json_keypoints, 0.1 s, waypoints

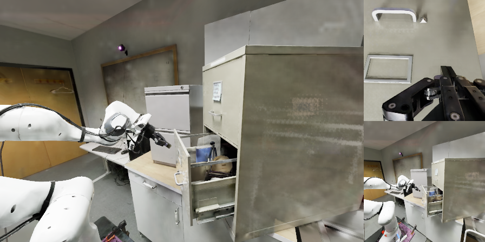R 430 -59 360, 51 -52 -68, 71 70 -1, 0. Camera -84 -498 654, 81 54 -23, 55 -84 -5
{"arm": {"points": [368.7, 4.2, 441.2, 423.2, -65.7, 359.7, 437.4, -51.6, 359.6]}}

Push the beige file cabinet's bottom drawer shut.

{"arm": {"points": [389.6, -12.4, 441.1, 444.1, -84.2, 361.2, 458.7, -70.2, 361.2]}}
